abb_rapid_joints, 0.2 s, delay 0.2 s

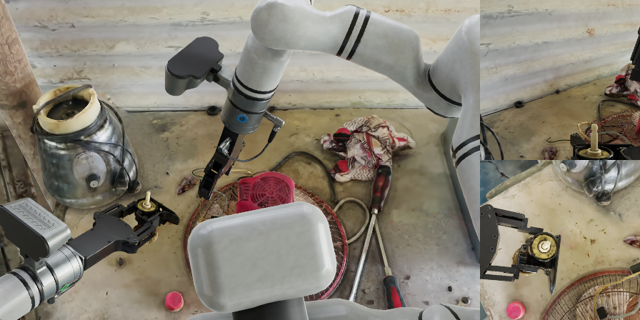R joints 93 79 -125 -67 -82 -88 192, 363 18 179, 5 26 -97, 80 -59 -12, 58. L joints 17 -108 80 115 91 64 -119, 348 145 126, 67 -66 -34, -70 -71 -1, 44. Camera -149 60 812, 65 -10 -75, -15 -99 0
T_ROB_R: MoveAbsJ [92.5,79.3,-124.6,-67.4,-81.7,-88.1,191.9], vmax, fine, tool0;
T_ROB_R: g_MoveTo 58.3;
T_ROB_L: MoveAbsJ [16.5,-108.1,80.2,115.4,91.2,63.7,-119.0], vmax, fine, tool0;
T_ROB_L: g_MoveTo 43.5;

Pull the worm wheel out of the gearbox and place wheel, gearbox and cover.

T_ROB_R: MoveAbsJ [82.7,75.5,-121.2,-84.4,-84.1,-76.4,205.0], vmax, fine, tool0;
T_ROB_R: g_MoveTo 44.4;
T_ROB_L: g_MoveTo 0.0;
